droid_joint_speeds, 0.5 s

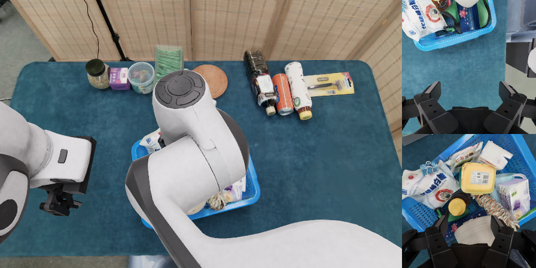R joints 23 -5 11 -134 1 130 7, 410 26 224, 0 1 -100, -33 -94 -1, 64. L joints 1 -41 0 -154 -1 113 45, 325 249 300, -1 -1 -100, -100 0 1, 85. Camera 226 -16 842, 38 2 -93, 5 -100 0

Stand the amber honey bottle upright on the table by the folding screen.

[0.02, 0.09, 0.02, 0.07, -0.02, 0.02, -0.05, 0.25, 0.00, 0.00, 0.00, 0.00, 0.00, 0.00, 0.00, 0.00]
